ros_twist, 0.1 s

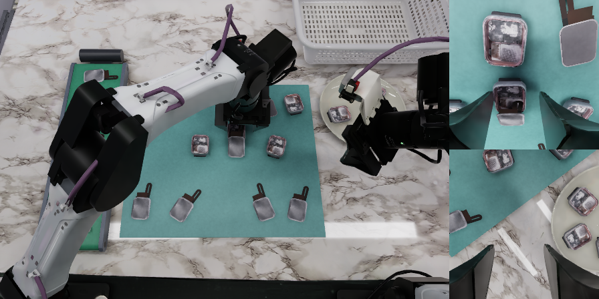R 279 -230 111, 34 53 -78, 83 -55 -1, 59. L 363 -30 26, 31 0 -95, 1 -100 1, 55. Camera 7 3 704, 40 0 -92, 2 -100 1

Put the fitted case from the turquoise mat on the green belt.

right_twist: {linear: {x: 0.000, y: 0.000, z: 0.000}, angular: {x: 0.00, y: 0.00, z: 0.00}}
right_gripper: {position: 0.060}
left_twist: {linear: {x: 0.000, y: 0.000, z: 0.000}, angular: {x: 0.01, y: 0.02, z: 0.01}}
left_gripper: {position: 0.055}
